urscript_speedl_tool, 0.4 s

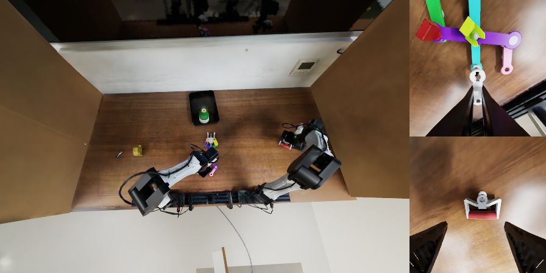R 500 842 290, 5 98 18, 86 5 -51, 96. L -27 863 130, 1 100 0, 71 -1 -70, 13. Camera 910, -1 93 37, 100 1 0

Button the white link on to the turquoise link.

speedl(in_tool([0.002, 0.001, 0.027, -0.01, 0.00, -0.02]), a=5) # right
rq_move(1) # right
speedl(in_tool([0.002, 0.000, -0.002, 0.00, 0.01, 0.00]), a=5) # left
rq_move(255) # left
